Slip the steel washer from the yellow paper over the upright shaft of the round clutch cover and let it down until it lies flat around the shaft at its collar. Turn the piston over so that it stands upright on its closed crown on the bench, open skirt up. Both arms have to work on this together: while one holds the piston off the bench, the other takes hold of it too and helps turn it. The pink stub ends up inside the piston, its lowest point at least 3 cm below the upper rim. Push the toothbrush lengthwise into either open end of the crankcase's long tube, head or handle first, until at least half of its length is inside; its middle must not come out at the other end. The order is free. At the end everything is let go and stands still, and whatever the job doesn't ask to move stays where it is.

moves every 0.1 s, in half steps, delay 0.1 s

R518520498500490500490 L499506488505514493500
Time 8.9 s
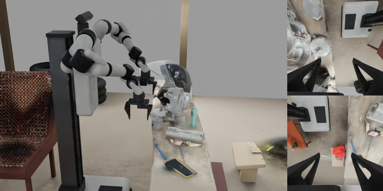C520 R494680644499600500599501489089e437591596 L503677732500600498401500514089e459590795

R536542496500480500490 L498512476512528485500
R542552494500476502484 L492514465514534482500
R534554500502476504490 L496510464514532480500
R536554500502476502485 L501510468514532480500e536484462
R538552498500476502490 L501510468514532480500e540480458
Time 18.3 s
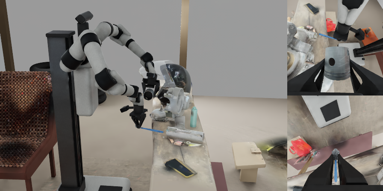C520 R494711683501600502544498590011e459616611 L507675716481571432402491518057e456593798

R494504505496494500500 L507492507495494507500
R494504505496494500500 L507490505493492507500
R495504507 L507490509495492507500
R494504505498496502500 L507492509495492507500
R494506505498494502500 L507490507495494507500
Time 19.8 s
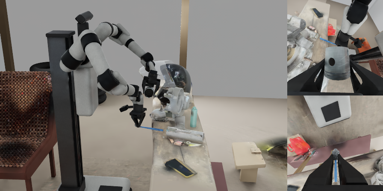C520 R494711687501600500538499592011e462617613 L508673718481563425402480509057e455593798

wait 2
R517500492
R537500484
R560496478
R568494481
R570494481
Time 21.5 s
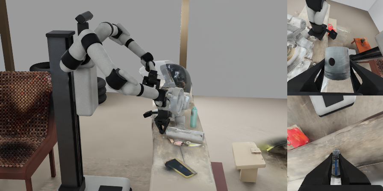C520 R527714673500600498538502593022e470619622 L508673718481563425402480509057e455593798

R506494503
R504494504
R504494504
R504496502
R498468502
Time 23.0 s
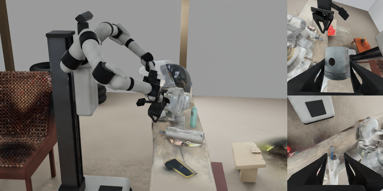C520 R518692674503591540535461585048e457607606 L508673718481563425402480509057e455593798

R472466499536500498510
R476466501538502498508
R474470503538500500509 L496502482
R476474502536500500505 L492504463
R479476506534500498507 L486506447
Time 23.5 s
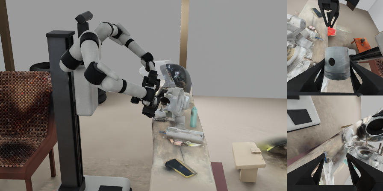C520 R512682675504572569534434567062e449606600 L508673717481564425402480508057e455593798

R479476506536500496505 L481504438
R477476510536500498507 L482504444
R477480512536500498505 L484504445
R479482512532498499507 L485502449
R483486510528498499505 L485502455
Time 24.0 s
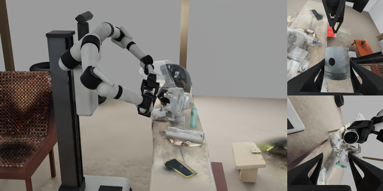C520 R507675678506546589532415542072e446610598 L506674705481563425402480508057e459598796

R489488507522500500500 L488502463
R492494505512500499500 L490500477
R494496505510500499505 L488500479
R496492504512500499505e488532497 L490502479
R492494505512498499500e484536498 L490500477
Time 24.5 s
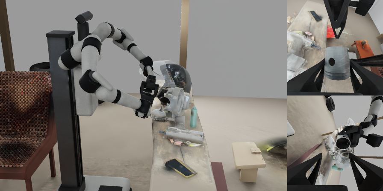C520 R505672679506531595531409528078e444615598 L505675699481563425402480508057e462600795

R486502505508498501500 L490500479
R486506503506498503500 L490502483
R492498505508500501500 L490502483
R494496503508500499500e484530500 L488500481
R496496502508500499500e482534500 L488500483
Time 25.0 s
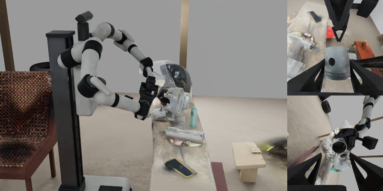C520 R503671680506523597531407520079e442620598 L504675696481563425402480508057e463602794

R492506503 L491500489
R490510503 L493500493
R496504502 L493500495
L493500495
L493500495
L495500494
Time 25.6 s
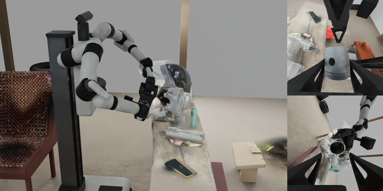C520 R503670680506520598530406517079e440624598 L503675695480563425402480508057e463602793

L498500496
hold
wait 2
R507502527
R512502553
R510502559
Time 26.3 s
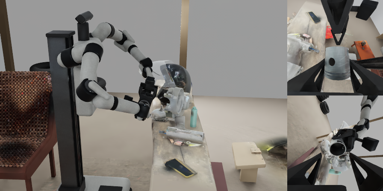C520 R503671684505520598531407518079e441625599 L503675694480563425402480509057e464602793

R509502547
R510506537
R506506538e503528514
R504504524498500498494e499520508
R505502508500502500494
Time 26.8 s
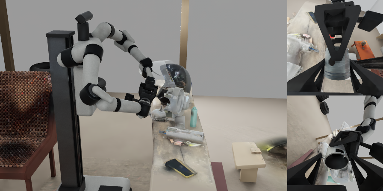C520 R503672695504520598531407518078e443630602 L503675694480563425402480509057e464602793

R508502497500502500488
R508502497500502498488
R506500497500502498488
R506500497500502500488
R506502497498502500488
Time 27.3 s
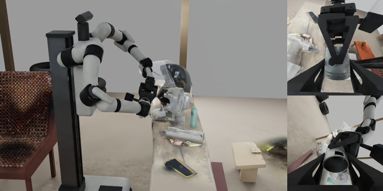C520 R503672696504520598531406518058e443632603 L503675694480563425402480509057e464602793

R504500498498502498488
R504502498500502500494
R504502498500502500494
R504500500484500500494 L498500500484500502500
R504500500470500501504 L498498498470500501500
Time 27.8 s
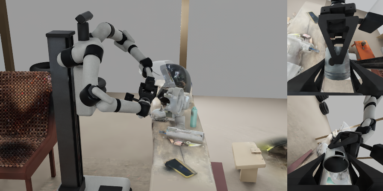C520 R504672696504522598530407519058e443631602 L503675694481562424402480509057e463603793

R502500496464502502500 L498498498462500502500
R502496496466502502500 L498498498464502504500
R502496498466500502500 L498496500464500504500
R502496498464500502500 L498496502464500504500
R502496496478500502500 L498500502478500502521
